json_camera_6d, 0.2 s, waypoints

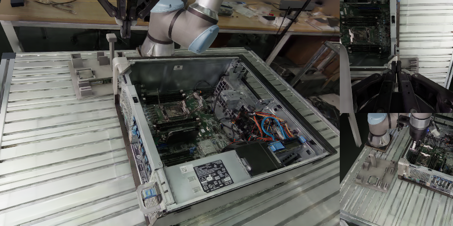R -92 -171 393, -21 65 73, -91 14 -38, 0. Camera 486, 20 -65 -73
{"arm": {"position": [-0.092, -0.171, 0.393], "rotation": [0.348, 0.746, -0.568, -0.914, 0.136, -0.381], "gripper": 0.000}}

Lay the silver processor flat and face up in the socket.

{"arm": {"position": [-0.182, -0.152, 0.455], "rotation": [0.380, 0.740, -0.555, -0.902, 0.162, -0.401], "gripper": 0.000}}
